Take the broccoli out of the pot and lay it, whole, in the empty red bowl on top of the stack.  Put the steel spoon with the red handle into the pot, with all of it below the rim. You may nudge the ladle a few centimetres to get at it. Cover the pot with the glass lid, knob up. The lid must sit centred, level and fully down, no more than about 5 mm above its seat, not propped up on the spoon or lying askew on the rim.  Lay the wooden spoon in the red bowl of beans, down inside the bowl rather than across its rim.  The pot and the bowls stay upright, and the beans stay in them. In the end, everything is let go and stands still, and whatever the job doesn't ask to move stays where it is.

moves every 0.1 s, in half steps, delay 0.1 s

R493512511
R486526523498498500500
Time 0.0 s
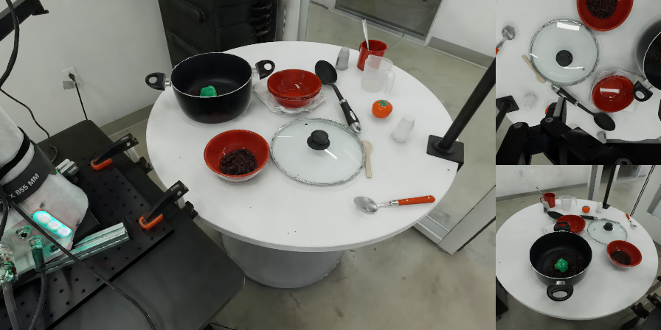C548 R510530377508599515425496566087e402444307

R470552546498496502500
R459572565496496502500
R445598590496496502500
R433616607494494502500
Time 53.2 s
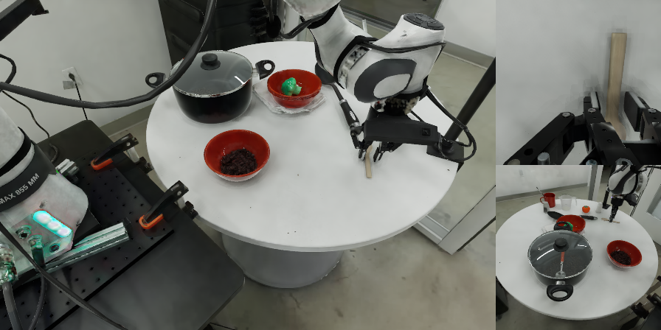C548 R573642378500600500402500518030e483508345

R494498498
R494498498
R494498498
R494498498
R494498498
R494498498500500500470
R494498498500500500470
R496498498500500500473
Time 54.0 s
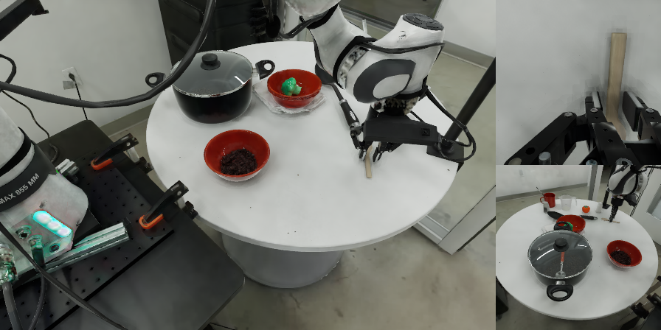C548 R573641378500600500402500518017e483508345

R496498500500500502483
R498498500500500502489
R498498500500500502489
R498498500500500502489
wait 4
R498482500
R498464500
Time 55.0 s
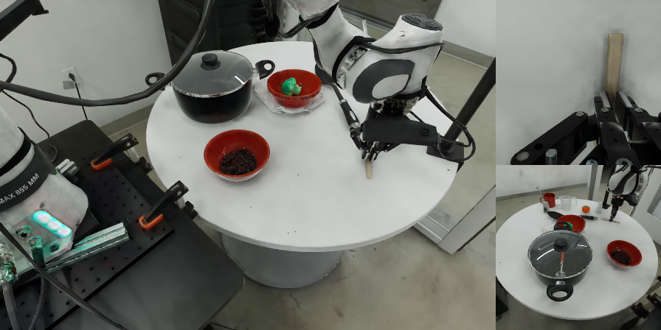C548 R573641378500600500402500518011e483507344

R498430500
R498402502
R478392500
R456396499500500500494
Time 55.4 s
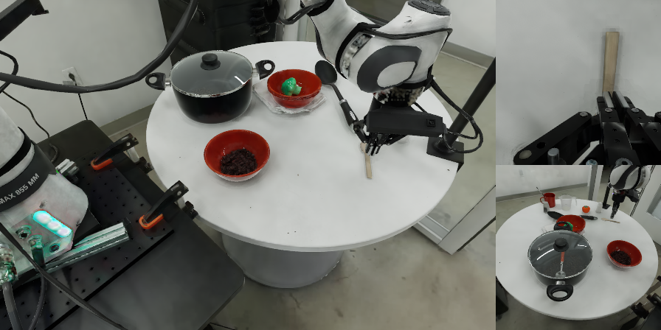C548 R573634378500600500402500518003e482502344

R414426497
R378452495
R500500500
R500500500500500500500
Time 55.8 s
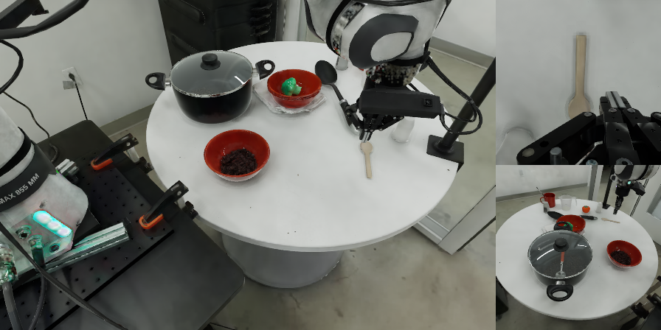C548 R564623378498600500401498516000e477489343

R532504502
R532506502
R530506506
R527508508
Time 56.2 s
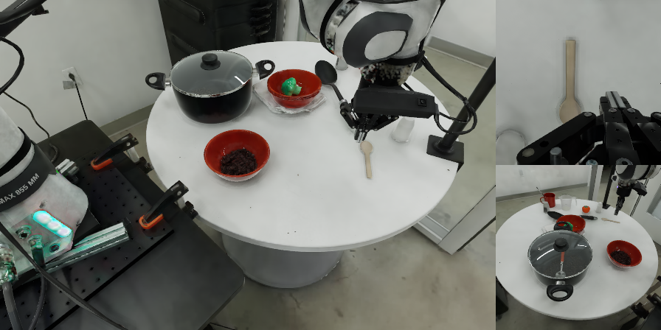C548 R562623377497600500401497517000e476487342

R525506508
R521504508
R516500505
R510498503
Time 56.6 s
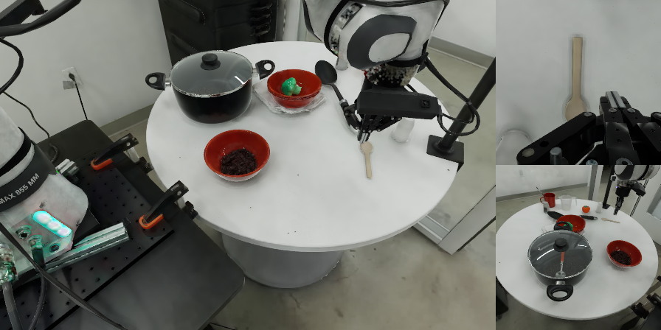C548 R565624377498600500401498517000e477489343

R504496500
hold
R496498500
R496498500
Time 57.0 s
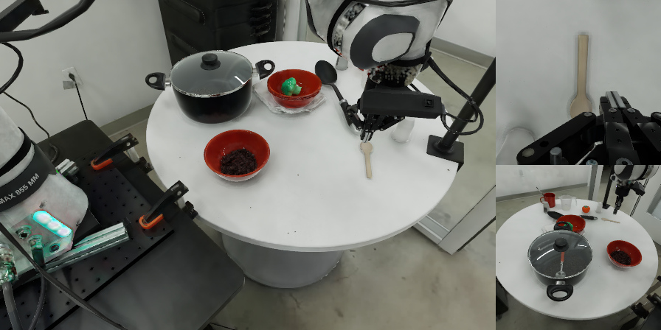C548 R566624378498600500401498517000e478490343

R494498502
R504512500500500500530
R514526501500502498530
R528544502500502498527
R542560503498504496517
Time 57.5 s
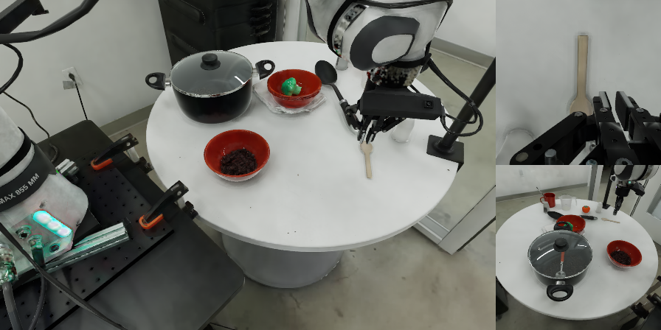C548 R567625377498600500401498517022e478492343

R544568505498504496508
R538568507
R527560508
R521548508
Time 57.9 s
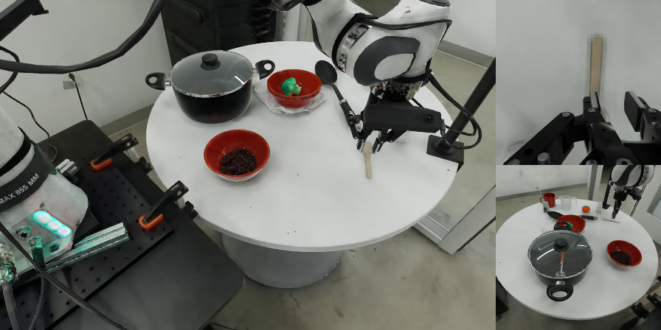C548 R570634377498600499402498518030e481500344

R517534507
R516522505
R514516505
R512512505
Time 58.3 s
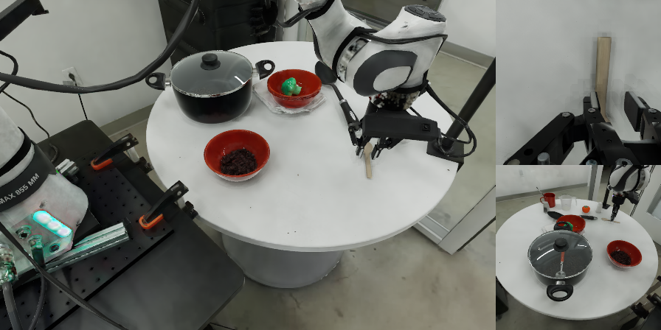C548 R571638377498600499402498518030e482504344

R512512505
R510512505
R510514503
R510514503
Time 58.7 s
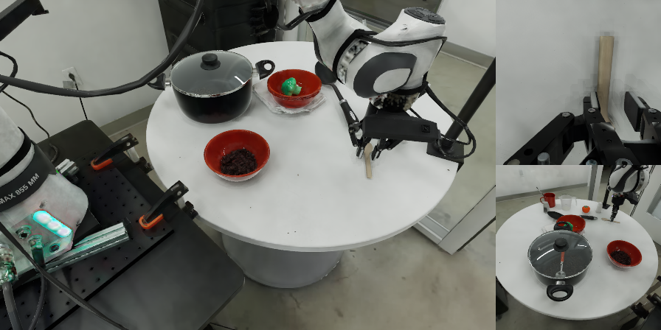C548 R571639378498600499402498518030e483505345

R510514503
R510512503
R510510503
R510508503
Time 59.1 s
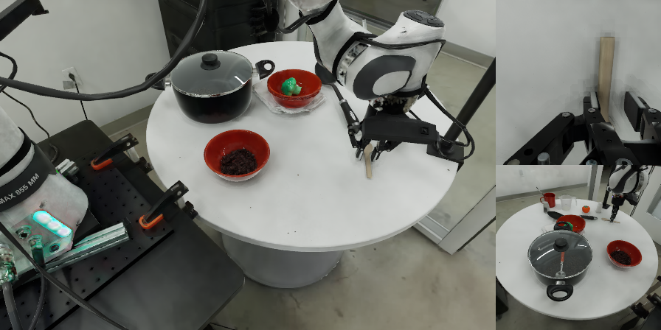C548 R571640378498600499402498518030e483506345

R510506503
R508506505
R508504505
R504504502
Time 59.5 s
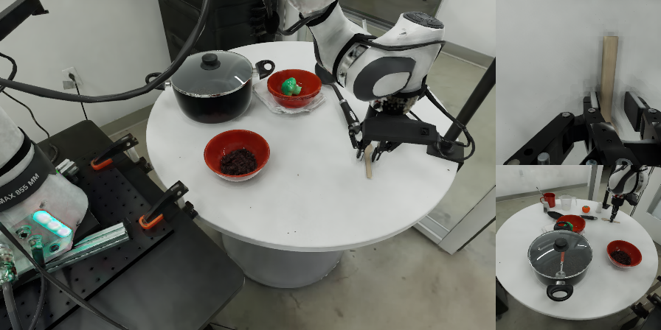C548 R572641378499600499402499518030e483507345

hold
hold
hold
hold
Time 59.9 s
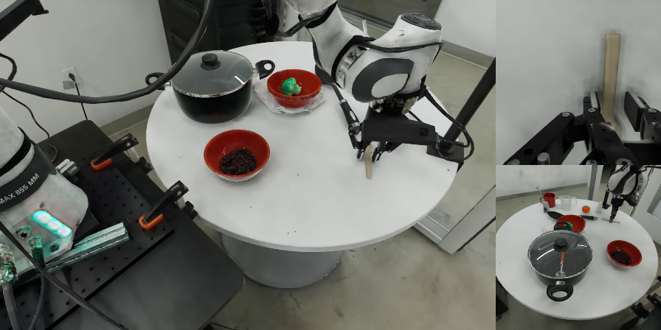C548 R572642378500600499402500519030e483507345

R500498500500500500470
R498498500500500500470
R498498500500500500473
R498498500500500500483
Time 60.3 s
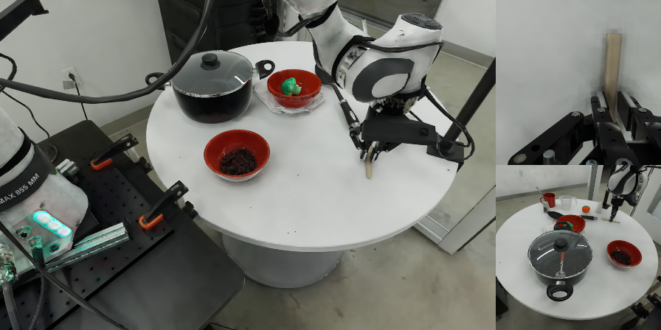C548 R573641378500600499402500519014e483507345

R498500500500500500489
R498500500500500500489
R498500500500500500489
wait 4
R498482500
R498464500
R496430500
R492398497
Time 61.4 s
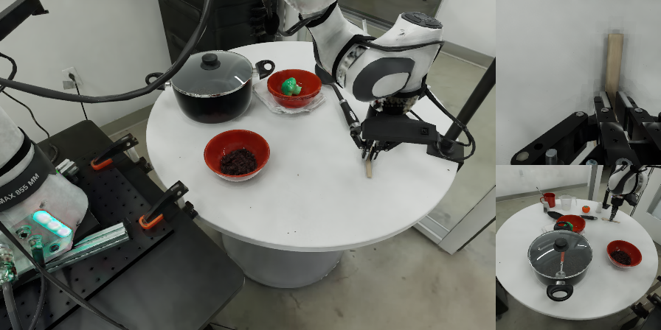C548 R574640378501600500402501519011e482505345

R466388495
R438388491
R393416488497498508490
R357442485497498508490
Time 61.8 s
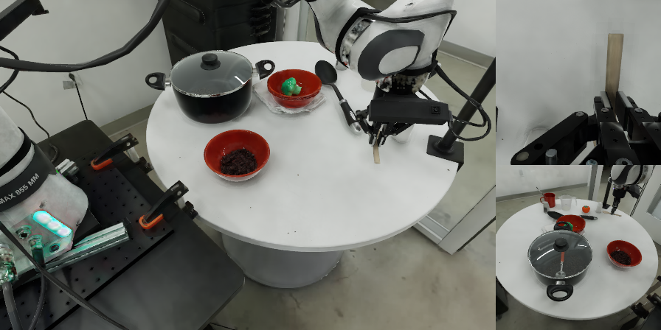C548 R573628379503600500402503519011e480497344

R321466482498500506490
R299478482
R283482479
R279478479
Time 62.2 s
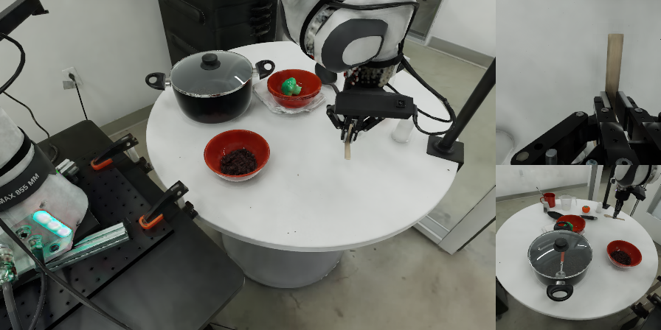C548 R553625379501600500402501519011e472483345

R281472477
R287470475
R303468477
R319470478
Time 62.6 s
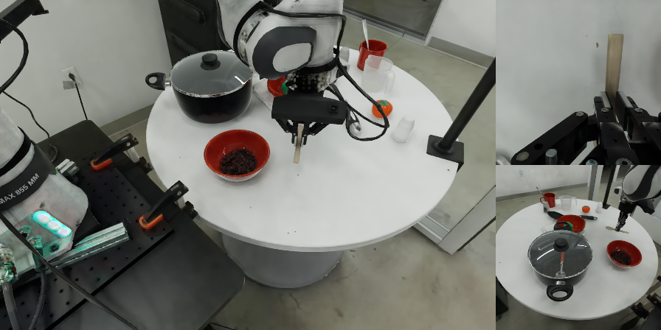C548 R524626378500600500402500520011e463471346

R345470480
R365472481
R391474483
R411474487
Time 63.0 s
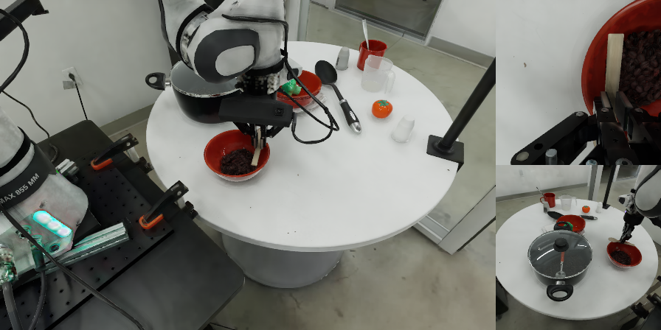C548 R499625376499600499402500520011e454464347

R435476491
R452478494
R468480496
R480480496
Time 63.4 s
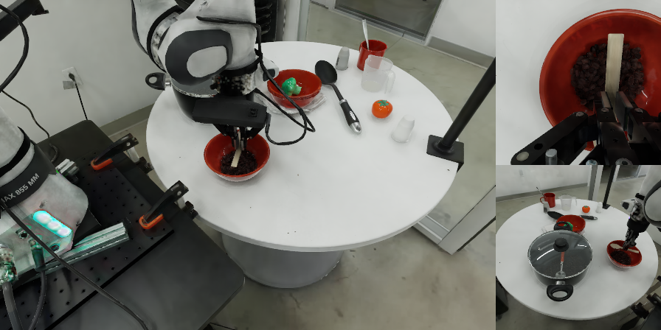C548 R490625375500600499402500520011e450461347

R490482497
R494482500
R498484500
R498484502
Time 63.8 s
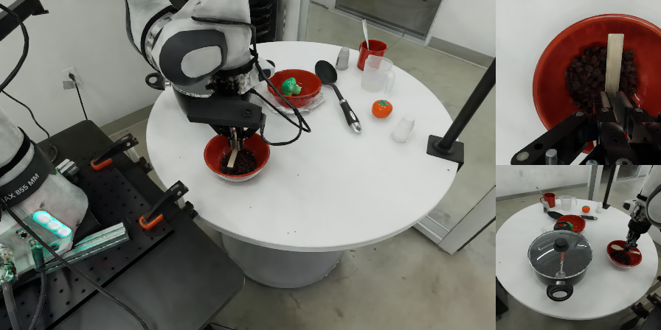C548 R489624375500600499402500520011e449460347

R498484502
R496484502
R496488500
R496494498
R498498498
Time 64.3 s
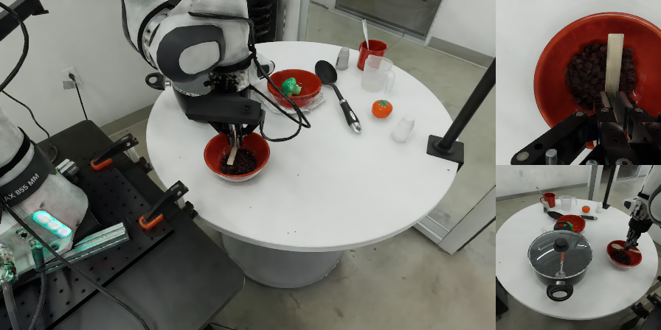C548 R489622375501600500402501519011e448459346

hold
hold
hold
hold
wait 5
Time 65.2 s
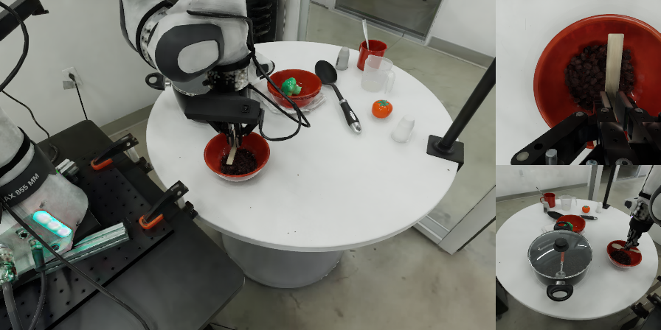C548 R489622375501600499402501519011e447459346

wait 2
R502520502
R502536500
R502550500
R504560502
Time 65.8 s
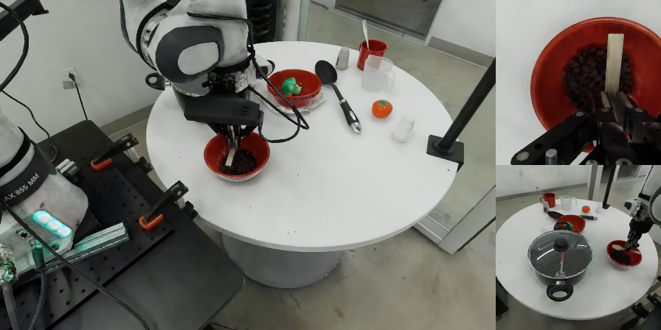C548 R488623374500600499402500519011e448460347

R508556505
R510550507
R511540507
R511530509
